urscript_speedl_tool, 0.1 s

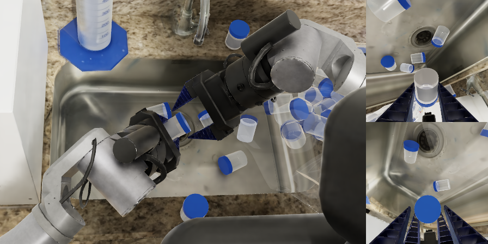R 138 775 390, -46 89 1, 57 30 -76, 62. L 111 790 375, 37 74 57, -57 -30 76, 40. Camera 954, 15 88 44, 99 -17 0

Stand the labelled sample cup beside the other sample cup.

speedl(in_tool([-0.002, -0.003, 0.012, 0.00, 0.00, 0.00]), a=5) # right
rq_move(175) # right
speedl(in_tool([0.000, 0.000, 0.000, 0.00, 0.00, 0.00]), a=5) # left
rq_move(186) # left
